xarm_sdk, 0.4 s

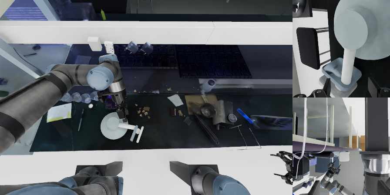R 85 -660 49, 22 96 -19, -97 22 -1, 88. L 318 118 126, -59 -16 -79, 80 0 -60, 62. Camera 149 13 746, 42 -1 -91, 0 -100 1
right.set_servo_cartesian([84.9, -660.0, 49.1, -177.5, 79.1, -100.6])
right.set_gripper_position(850)
left.set_servo_cartesian([318.4, 117.8, 125.9, -142.8, 7.5, 95.7])
left.set_gripper_position(602)

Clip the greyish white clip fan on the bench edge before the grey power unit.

right.set_servo_cartesian([84.4, -659.7, 48.3, -177.4, 79.1, -100.5])
left.set_servo_cartesian([301.4, 114.3, 102.2, -142.8, 7.5, 95.7])
left.set_gripper_position(599)
